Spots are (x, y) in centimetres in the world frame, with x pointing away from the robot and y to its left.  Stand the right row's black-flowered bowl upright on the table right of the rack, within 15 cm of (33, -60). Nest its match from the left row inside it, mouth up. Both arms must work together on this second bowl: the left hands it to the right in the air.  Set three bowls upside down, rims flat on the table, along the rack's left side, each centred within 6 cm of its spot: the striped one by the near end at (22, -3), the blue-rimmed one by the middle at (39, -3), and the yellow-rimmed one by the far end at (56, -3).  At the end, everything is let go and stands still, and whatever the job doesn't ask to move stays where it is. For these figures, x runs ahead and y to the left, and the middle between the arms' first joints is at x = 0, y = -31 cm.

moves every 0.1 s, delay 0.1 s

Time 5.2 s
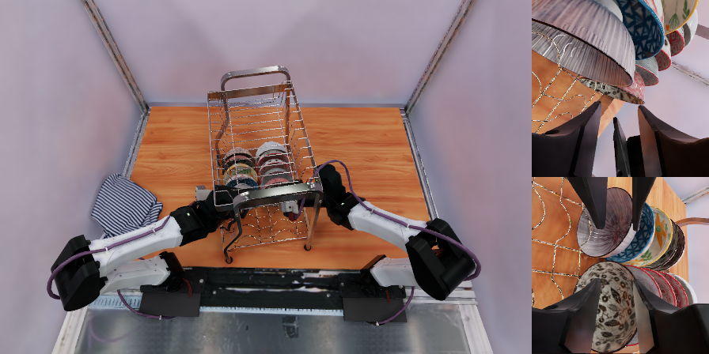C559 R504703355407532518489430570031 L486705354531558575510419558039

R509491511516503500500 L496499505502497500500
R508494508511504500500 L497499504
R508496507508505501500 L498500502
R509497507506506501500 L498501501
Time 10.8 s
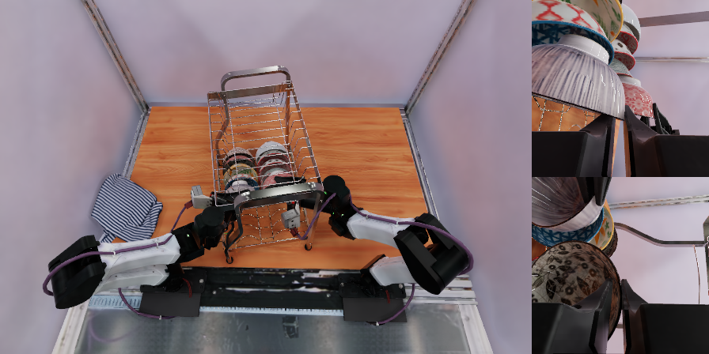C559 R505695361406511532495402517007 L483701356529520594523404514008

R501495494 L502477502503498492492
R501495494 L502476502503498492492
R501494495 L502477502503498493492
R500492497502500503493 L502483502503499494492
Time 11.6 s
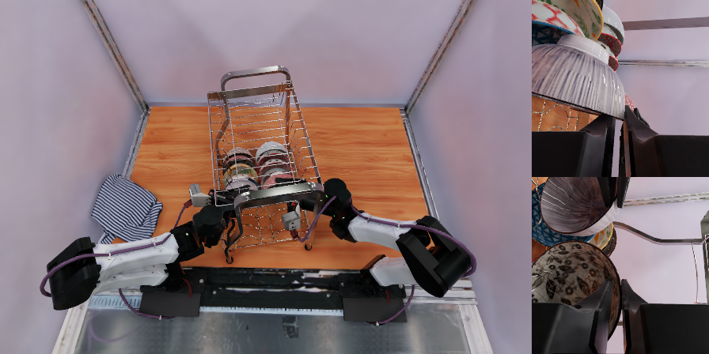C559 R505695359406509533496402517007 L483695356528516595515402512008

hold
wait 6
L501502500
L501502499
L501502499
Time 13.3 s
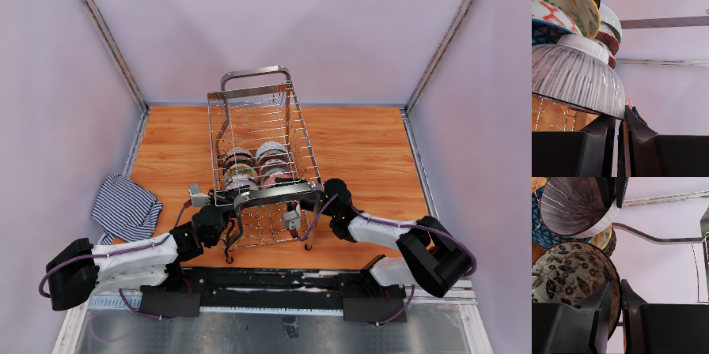C559 R505695359406508533499402521007 L483694355530515594513402511008

R502502505465505519493 L495501483495509499492
R503504507461506521493 L494507484494510501492
R505507510459506522493 L488507486494511501492
R506510511457506522493 L484504488494512501492
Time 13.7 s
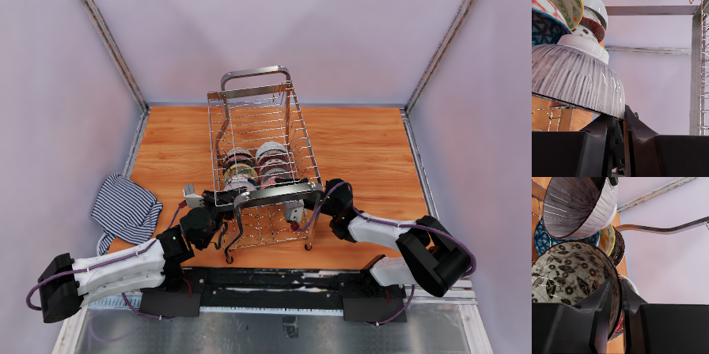C559 R505694359406503534515414548007 L482688351538512592508401510008

R510511514456507521493 L474501494495512501492
R512510514456506522493 L472500496495514502492
R517508514458506521493 L472502499496515503492
R522508513459506520493 L477501497497517503492
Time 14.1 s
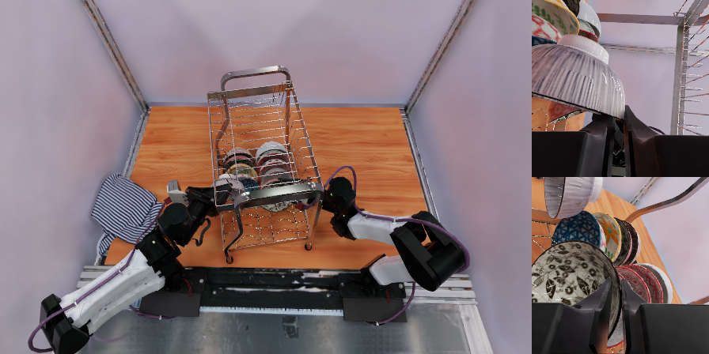C559 R508696362409500540533443575007 L470685353540511591503401510008

R529506509465506516493 L482499494498520502492
R534504505470505513493 L485493492500523501492
R547504504473506509493 L482491492503523499492
R557506505474508506493 L480491493504524499492
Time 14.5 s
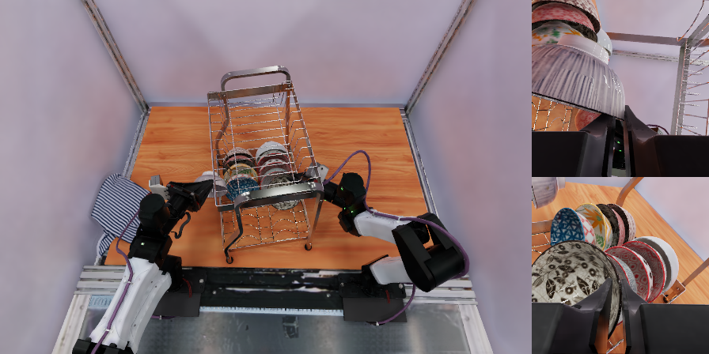C559 R518696367413500549548473584007 L456688357541516590505401516008

R567516510470510503493 L478495495507525498492
R571527512466510501493 L476498496510527498492
R573535515463509500493 L484504495512527499492
R573532519462509500493 L491510493512526500493
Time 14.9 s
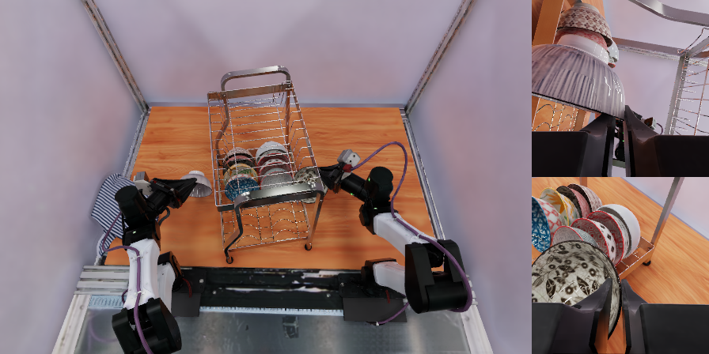C559 R541696373423508563562491578007 L442693361549518585500402521008

R572529520464509501493 L504519490513525500493
R571534518464508501493 L509527489513523500493
R563539511466507502493 L510534489510519500493
R556539506468506503493 L509533490509514501493
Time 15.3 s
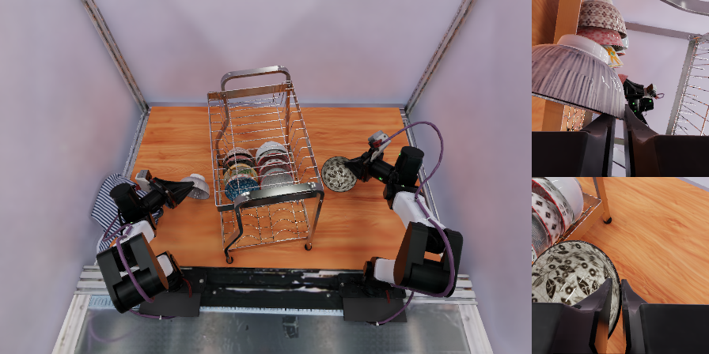C559 R567702384435528571576510565007 L440703362564514575499402519008

R541535501473503504493 L507520491511510503493
R532531499477502504493 L505514491511508503493
R518531496483500504493 L505510491510507503493
R510534494487500504493 L505511490508507502493
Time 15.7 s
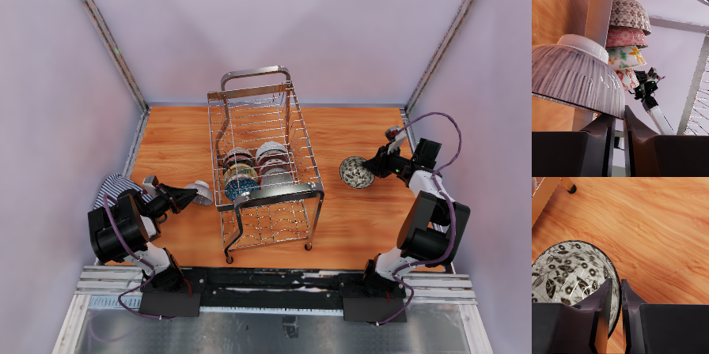C559 R582711388441544568580522555007 L440713362568512572500401516008

R503538493491499504493 L505506490505506501493
R500541494493499504493 L505504490503504500493
R499539493495499504493 L504504492
R498535493495499504493 L503504492498502498493
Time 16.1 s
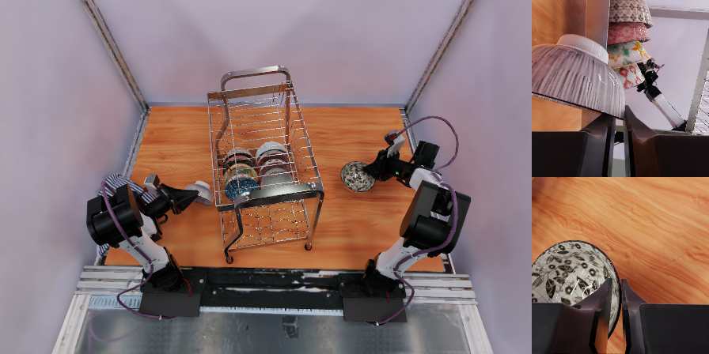C559 R584719388441548566581525554007 L441714361570508571503400508008

R499528494496499504493 L503504493497502498493
R499524496497499504493 L503504493496502497493
R498519494497499504493 L503504493496502497493
R498516492496499504493 L503504493496502497493
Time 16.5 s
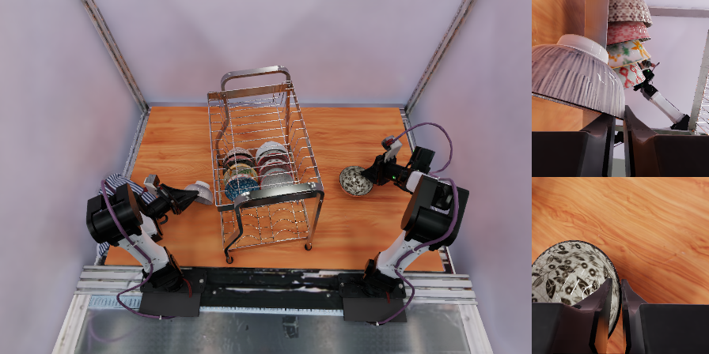C559 R585726389442548565581525554007 L441714361570508571504400507008

R497512492496499505493 L503504494496502497493
R497510492496499505493 L502504495496501498493
R497511491495499505493 L501504497496501498493
R496512490494499505493 L501504498496500498493
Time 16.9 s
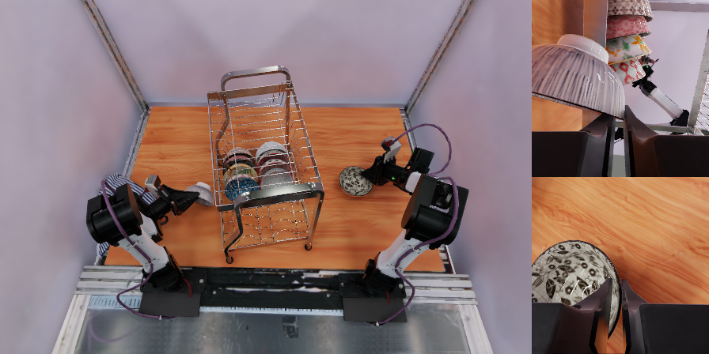C559 R585726389442547566581524554007 L442714360572507569504400507008

R496511490494499505493 L501504499496499498493
R495507491495499505493 L500503500497499498493
R495504493496499504493 L500503500496499498493
R495504494497499503493 L500503500496499498493
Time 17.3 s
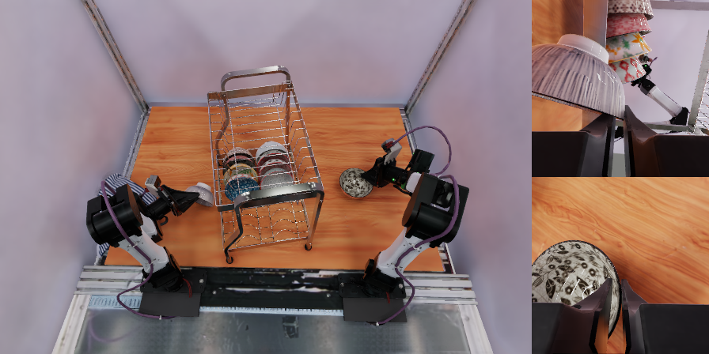C559 R585728388441548565580527553007 L442714359572507569504400507008

R496503496498499502493 L500503500496499498493
R497502497 L500503500497499498493
R498502498 L500503500497499499493
L500503500497499498493
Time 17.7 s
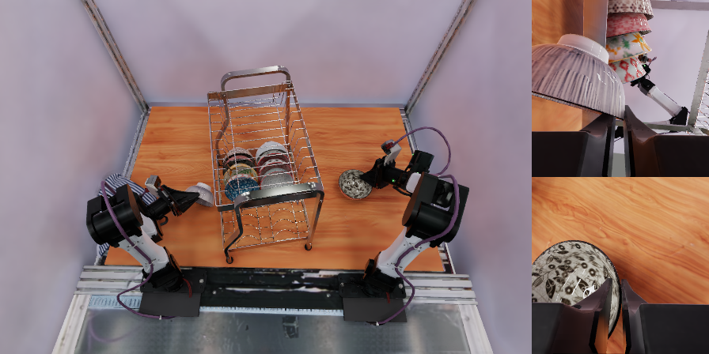C559 R584729387439548564579530553007 L442714359572507569503400507008

L500503500497499498493
L500503500497499498493
L500503500497499498493
R501500500500500499519 L498506497497499499509
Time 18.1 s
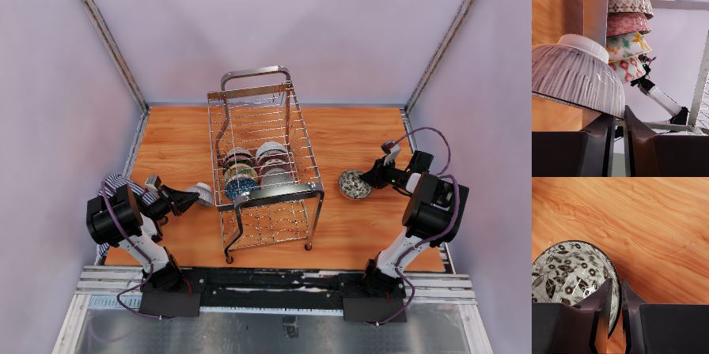C559 R584729387439547563579530553007 L442714359573507568503400507008

R501499500500500499519 L496508493497499499500
R501499500500501499518 L493511483497499499500
R502498501 L491513475497498499500
R502497503 L491515473497498500500
